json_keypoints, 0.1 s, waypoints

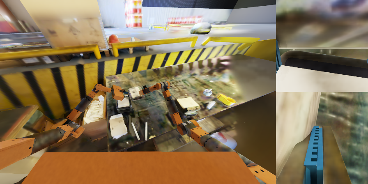R 667 -52 154, 61 30 -73, 45 -89 1, 0. L 627 114 150, 27 -76 -59, -94 -33 0, 64. Base. Camera 59 -1 704, 74 1 -67, 0 -100 -2
{"right": {"points": [594.5, -88.8, 242.4, 662.7, -43.4, 154.1, 671.7, -61.2, 154.3]}, "left": {"points": [595.4, 205.9, 220.4, 587.7, 100.6, 149.6, 667.2, 128.3, 149.8]}, "base": [0.0, 0.0, 0.000]}

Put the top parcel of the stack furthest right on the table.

{"right": {"points": [601.7, -98.1, 242.0, 669.9, -52.6, 153.8, 679.0, -70.5, 153.9]}, "left": {"points": [599.9, 197.1, 220.1, 590.3, 91.8, 149.1, 671.0, 118.8, 149.1]}}
